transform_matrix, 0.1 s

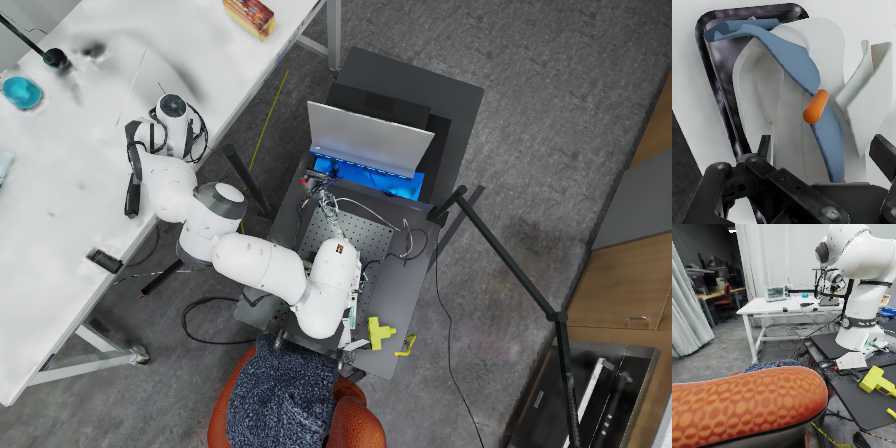R 751 -344 80, 49 -7 -87, 78 -42 47, 88. Camera -43 61 1273, 9 -23 -97, -94 -34 0
matrix: 0.396 0.778 0.488 0.751 0.906 -0.418 -0.069 -0.344 0.150 0.469 -0.870 0.080; gripper: 0.088

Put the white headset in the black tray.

matrix: 0.402 0.780 0.479 0.745 0.904 -0.421 -0.074 -0.345 0.144 0.463 -0.875 0.083
